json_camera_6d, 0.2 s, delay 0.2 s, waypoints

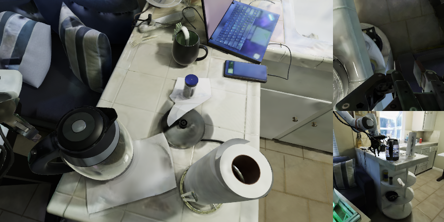R -375 67 502, 2 55 84, -88 -38 27, 25. Camera 876, 1 -45 -89
{"arm": {"position": [-0.375, 0.067, 0.502], "rotation": [-0.467, 0.743, -0.480, -0.884, -0.382, 0.269], "gripper": 0.025}}

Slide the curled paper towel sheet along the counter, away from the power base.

{"arm": {"position": [-0.325, 0.016, 0.523], "rotation": [-0.432, 0.752, -0.497, -0.899, -0.317, 0.302], "gripper": 0.025}}
